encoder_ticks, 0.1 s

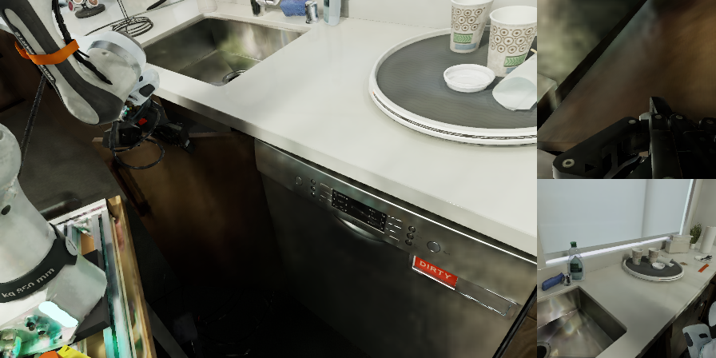R joints 47 12 -2 -151 -91 159 97, 307 286 689, 44 -6 -89, -50 81 -30, 0. Camera 274 -494 1207, 20 72 -67, 90 -41 -17
2586,2187,2021,333,1012,3856,3152,0

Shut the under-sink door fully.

2620,2252,2035,405,947,3792,3302,0
